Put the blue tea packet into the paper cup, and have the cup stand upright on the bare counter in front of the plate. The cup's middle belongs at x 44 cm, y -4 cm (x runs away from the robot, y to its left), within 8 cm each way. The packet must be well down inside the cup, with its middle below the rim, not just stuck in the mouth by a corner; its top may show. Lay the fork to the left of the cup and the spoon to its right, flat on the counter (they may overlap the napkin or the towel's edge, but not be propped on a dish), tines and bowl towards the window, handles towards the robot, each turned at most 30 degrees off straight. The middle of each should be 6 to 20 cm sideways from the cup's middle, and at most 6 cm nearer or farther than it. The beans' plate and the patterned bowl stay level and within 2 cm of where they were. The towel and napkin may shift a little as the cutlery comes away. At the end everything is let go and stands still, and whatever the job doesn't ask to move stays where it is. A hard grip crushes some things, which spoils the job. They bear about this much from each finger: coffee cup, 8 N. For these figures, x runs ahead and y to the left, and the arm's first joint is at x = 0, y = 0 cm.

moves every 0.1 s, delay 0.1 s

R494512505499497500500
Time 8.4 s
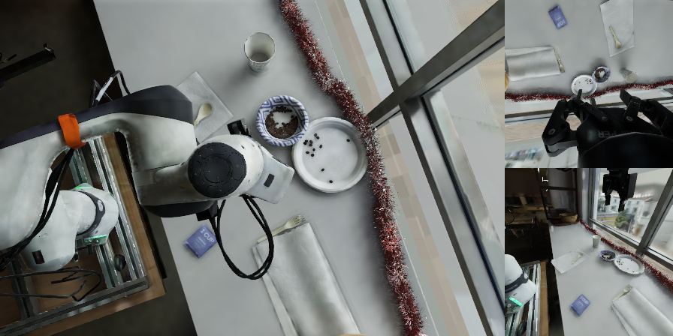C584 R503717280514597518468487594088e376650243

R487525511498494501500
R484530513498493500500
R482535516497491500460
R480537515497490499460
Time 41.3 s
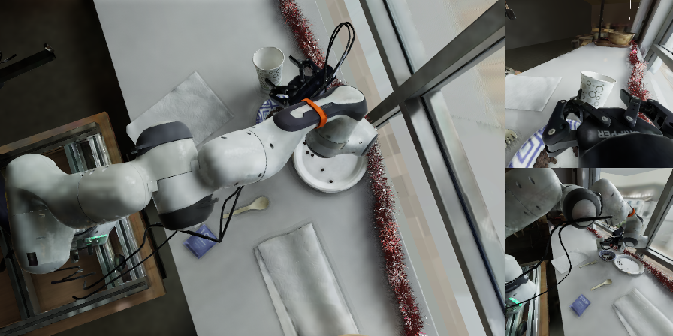C584 R517792354435533568572498569088e463712269

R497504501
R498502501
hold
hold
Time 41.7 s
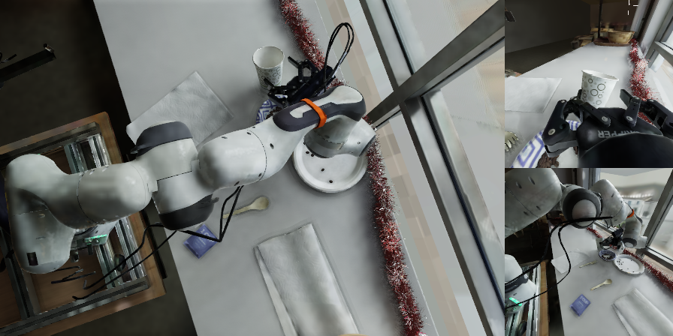C584 R516793354435533568572500569088e463712269

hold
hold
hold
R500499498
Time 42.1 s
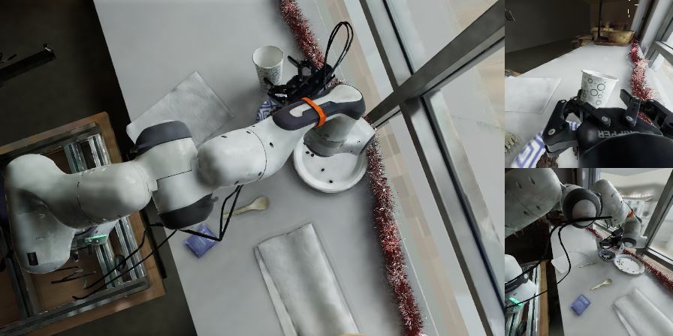C584 R516793354435534568572500569088e463711269

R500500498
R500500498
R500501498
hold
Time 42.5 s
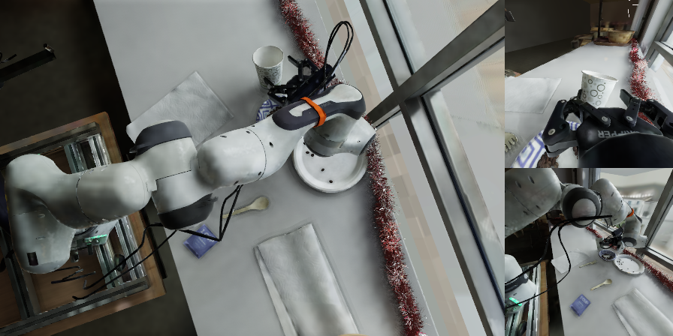C584 R516793354435534568573500569088e463711269

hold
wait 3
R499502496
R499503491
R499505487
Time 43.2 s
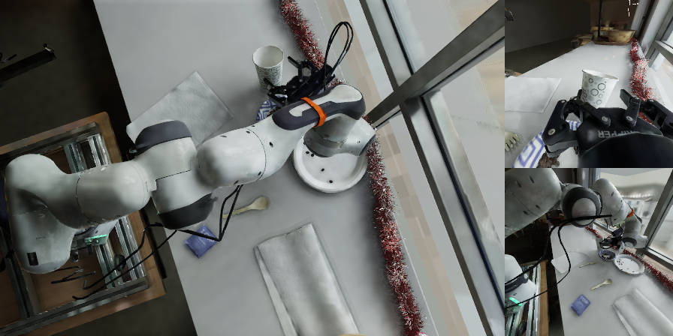C584 R516793354435534568573501569088e463711269

R499505485
R499504483
R498504482503499499500
R498503482503498499500
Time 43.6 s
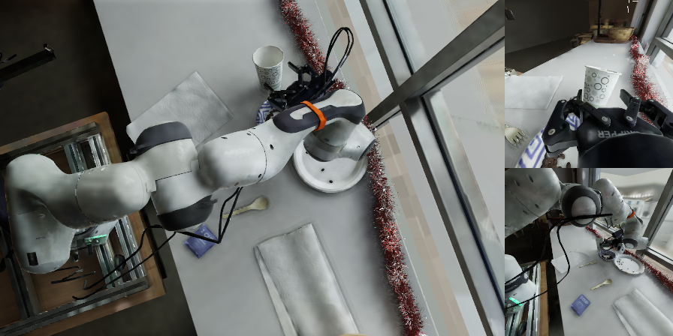C584 R516795350436535568573503568088e463711268

R497503484503498499500
R496502486503498499500
R495502486502497499500
R495501486502497499500
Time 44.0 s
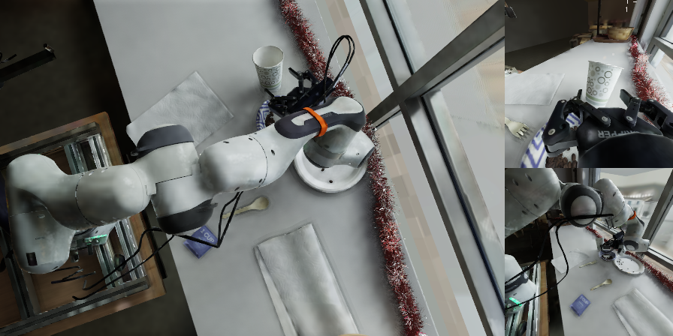C584 R517797347436535569574502567088e464710267

R495501486502497499500
R495500487502497499500
R495499489502497500500
R495499491502497500500
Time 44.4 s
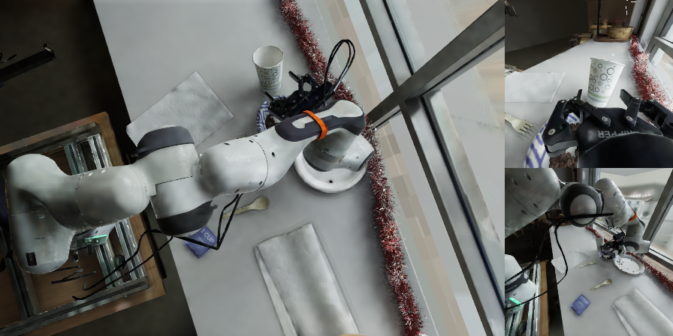C584 R517798345437535569574502567088e464710266

R495498493502497499500
R495498494502496499500
R495498494502496499500
R495498494502497500500
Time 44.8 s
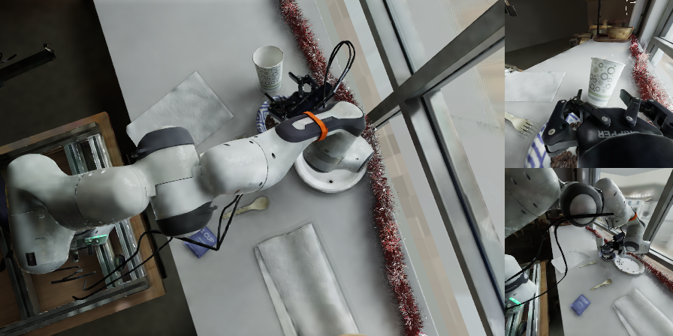C584 R516798344437535569574501567088e464710266

R497499495
R498499497
hold
hold
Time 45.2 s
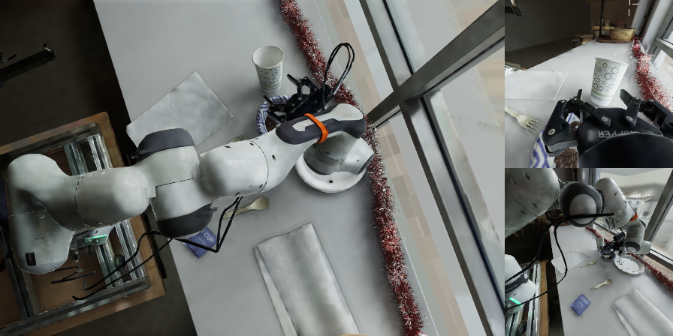C584 R516797343435534568573501569088e464710265

R500500502
R500501502
hold
hold
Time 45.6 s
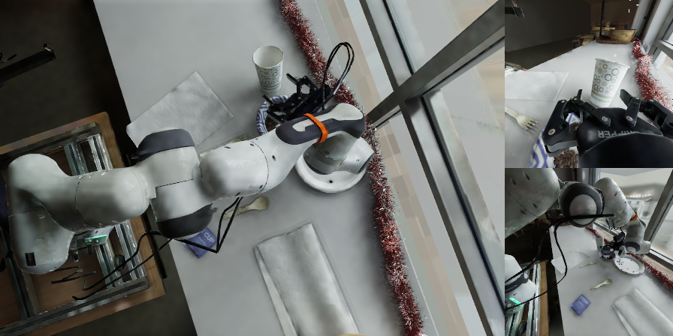C584 R515797343435534568572500569088e464710265

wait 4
R501502502495506497500
R500502503490512495500
R499501505486518492500
R496495506483521492500
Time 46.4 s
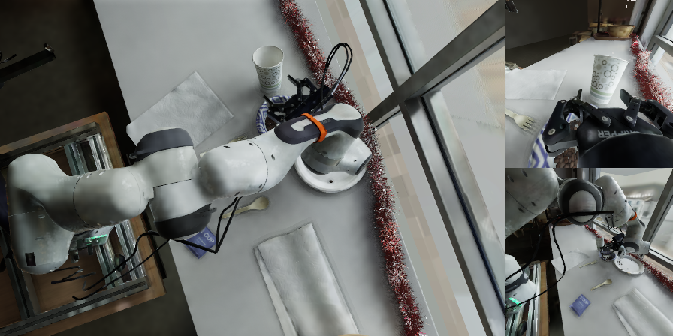C584 R516799343439538570576501565088e463706265

R493492506482523492500
R491491503481524492500
R491492500481525492500
R491493498481526492500
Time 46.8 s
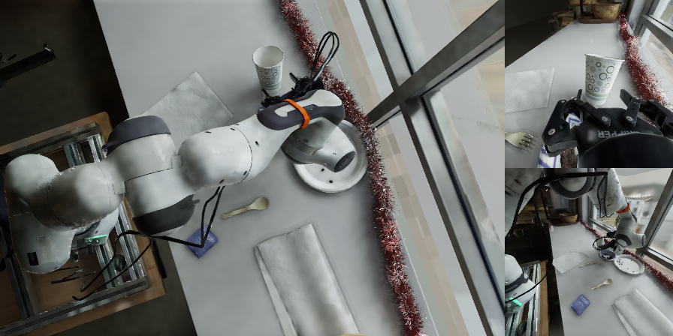C584 R517800346454552572585502552088e456692267

R492494496481526492500
R492494495482526492500
R493493494487519494500
R494492493492513497500
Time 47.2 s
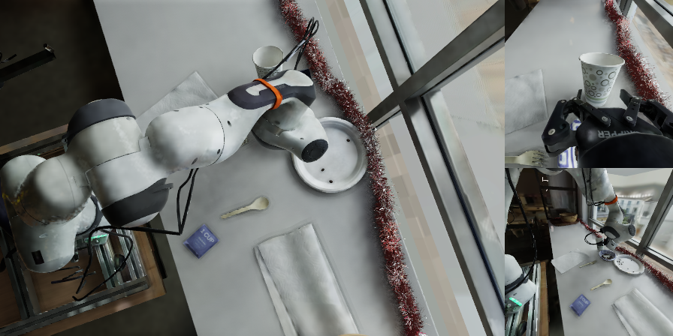C584 R515800348478569569595501530088e445678271

R498493492496509499500
R503495491498507500500
R505496493499506500500
R505496496500506500500
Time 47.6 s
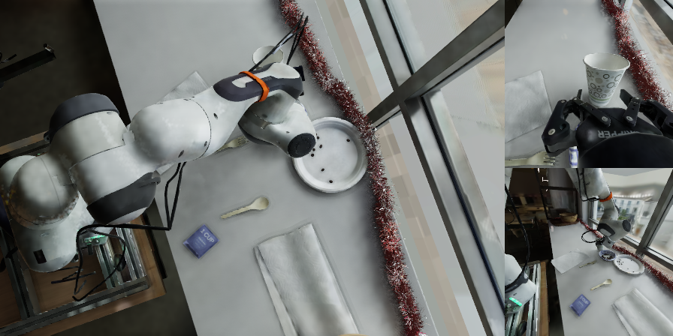C584 R513799347482573566597500526088e441674272

R503495499500505500500
R501496501
R499497501
R499498501
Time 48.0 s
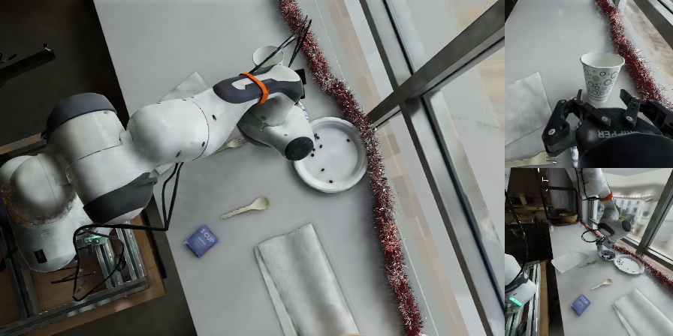C584 R515799346485573567598500521088e440673272

hold
hold
hold
hold
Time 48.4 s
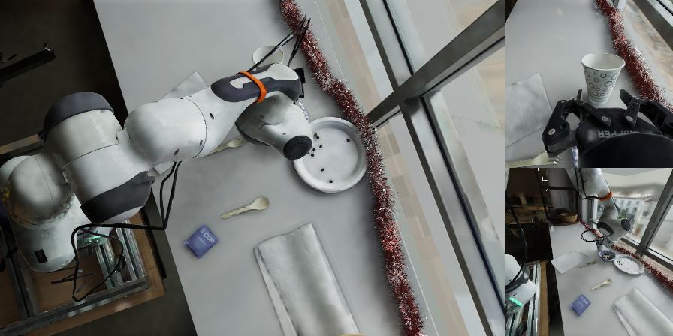C584 R514798346485573567598500521088e439673272

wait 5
R499501507
R498501514
R497502521
R496502527
R498502526
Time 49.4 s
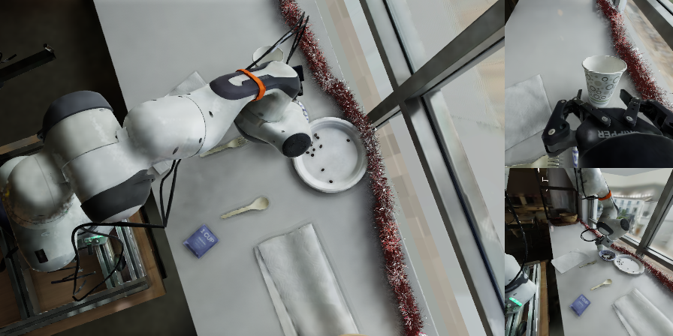C584 R513798348485573567598501521088e439673273

R500503523
R503503517
R505504512
R506504509
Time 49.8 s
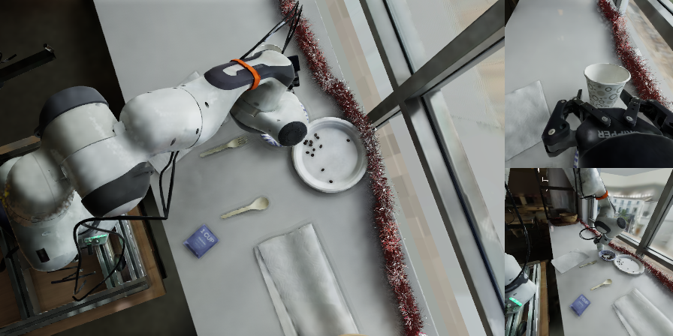C584 R511797354485573567598500522088e438673275

R507504507
R506504506
R506504506
R506504506500500500494
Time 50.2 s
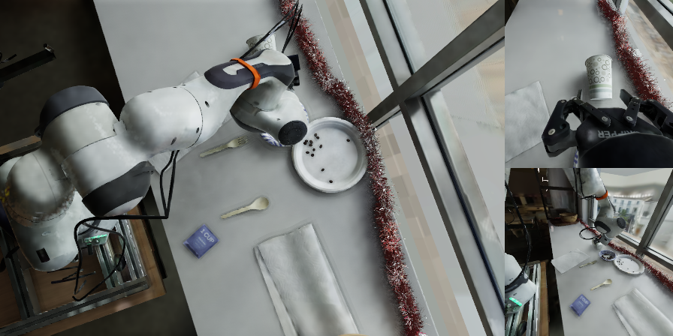C584 R511798354485573567598500521088e438673275

R505503506500500500494
R504503504
R502502502
hold
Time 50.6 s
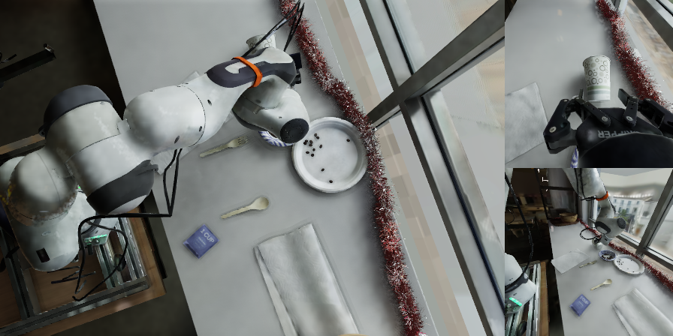C584 R512798356485573567598500521082e439674276

hold
R499499498
R499499498
R499499498
R499499498
R497494500
R496490502
R494486504
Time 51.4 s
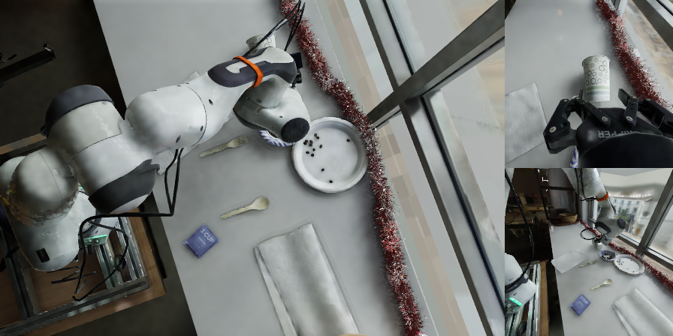C584 R513799356485573567598500521082e439674276

R493482505
R492476506503499500500
R490471507506499501500
R489472504513499503500
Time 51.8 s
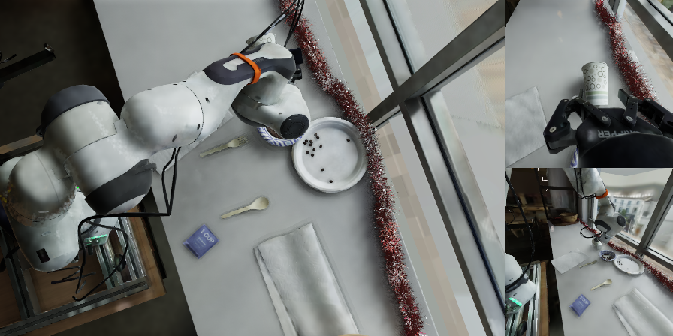C584 R513795359486572568598500521082e438673275

R488473502520500505500
R489476498525499506500
R491478495528499505500
R493478496529498505500
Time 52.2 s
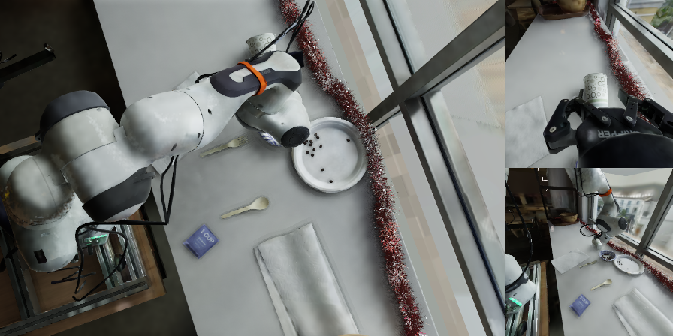C584 R511788360483559579598501520082e439673272

R494480499529499504500
R495486501521499502500
R496491503514499500500
R496493504508499499500
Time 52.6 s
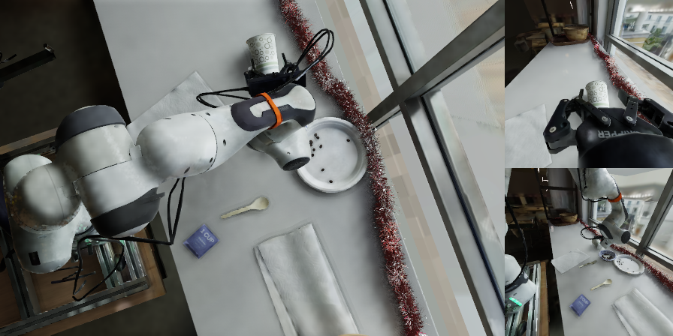C584 R510784358480540590598502520082e443675267

R496492506506499499500
R497492505505499498500
R499493503505499498500
R500495501504500499500
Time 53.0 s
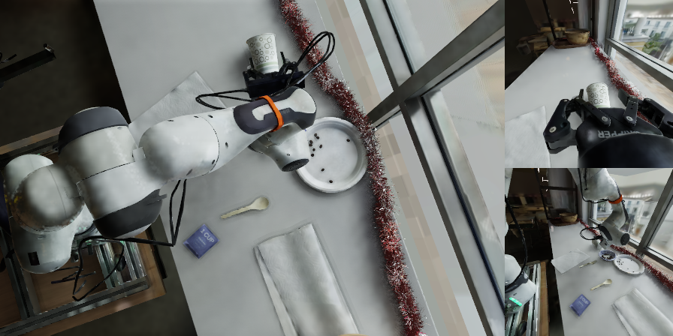C584 R509783360480536591598502521082e444675267

R500497499
hold
R499501498
R499502499
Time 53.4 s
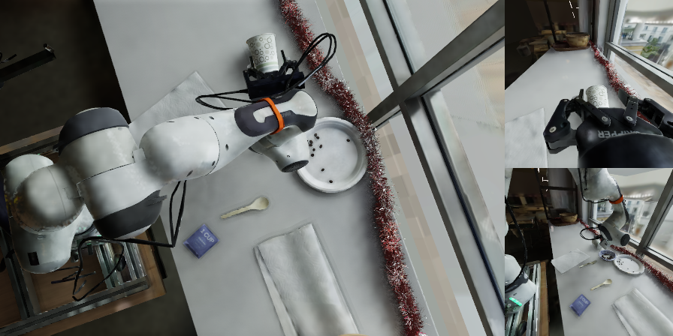C584 R510782360480534592598500521082e444675266

R499502499
R499502499
hold
hold
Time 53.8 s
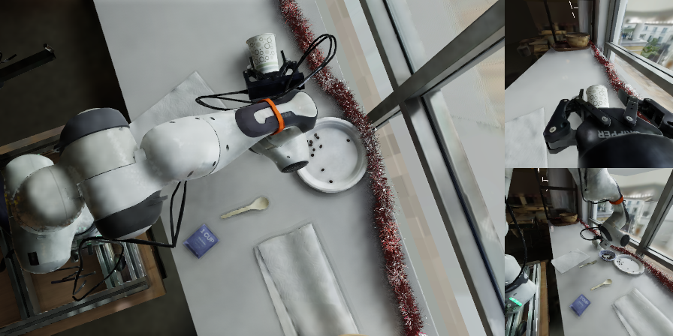C584 R510782360480534592598500521082e444675267

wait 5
R498500506492500496500
R497501512485500493500
R496501516478500490500
R494500518473500489500
R493498517471501489460
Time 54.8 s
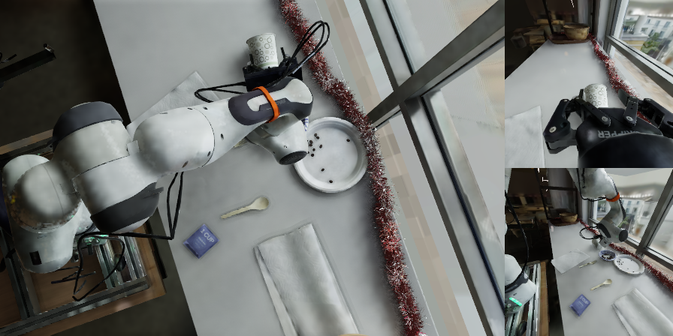C584 R510783362482541590598497521082e442674269

R495497514471502489460
R496497511471502488460
R498498510472503488460
R499498510472503488460
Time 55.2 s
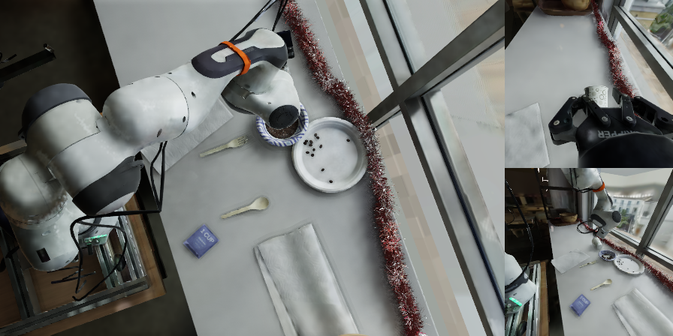C584 R507784370488567573597491524054e433669276

R500498511473504488461
R501497512474504487471
R503495514475504487480
R504494516475503486490
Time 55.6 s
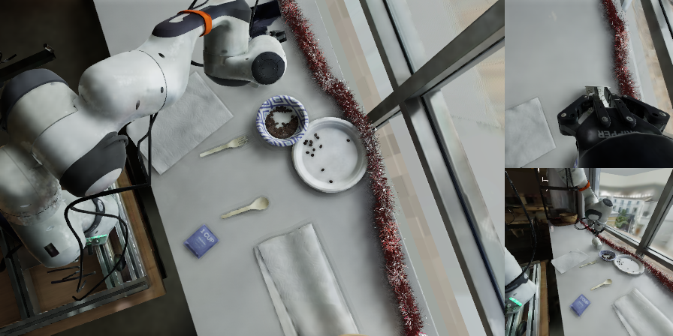C584 R505785373496586552596488526016e426668282

R506492518476503486500
R507492521477503485500
R508494524477503485500
R507499525477503486500
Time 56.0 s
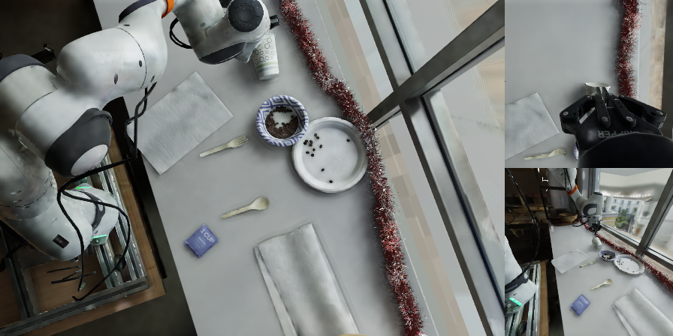C584 R503784376508596528594483530010e420668290

R508502525476503487500
R509505525476502486500
R511507525475502486500
R512510523475502485500
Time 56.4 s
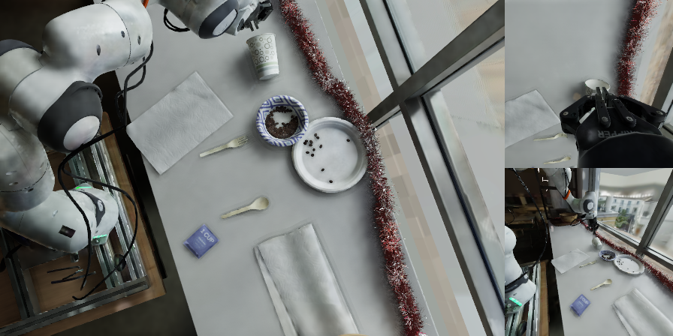C584 R502786380518598504592481533010e415672299

R513512521475502485500
R514514519476501484500
R514515517476500484500
R514515514476500483500
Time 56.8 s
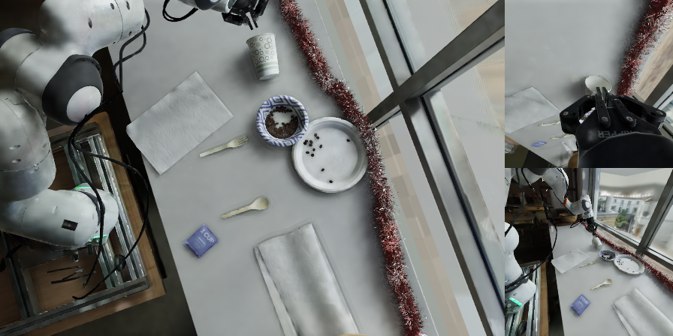C584 R502790382528594479591481537010e412683310

R514515513476500483500
R513513512477500484500
R513512513480499485500
R513509514483499486500
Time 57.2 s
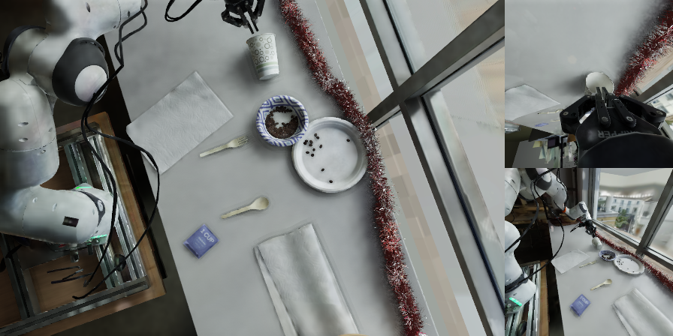C584 R502795381538582457589481542010e410696320

R512505514489499489500
R511503514490499490500
R510502512490499490500
R509503512489499490500
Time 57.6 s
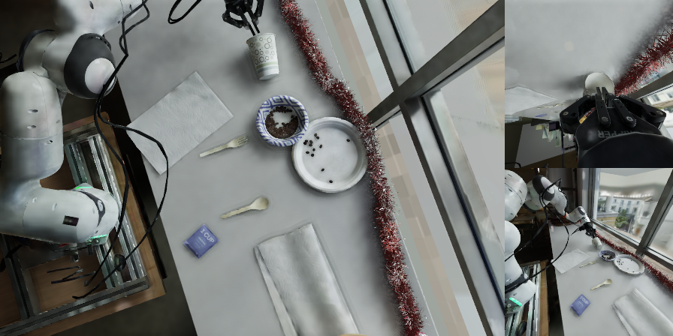C584 R503798381543572446588481544010e409708325

R508505512489498490500
R508505513493498492500
R509504513496497493500
R509500512499498495500
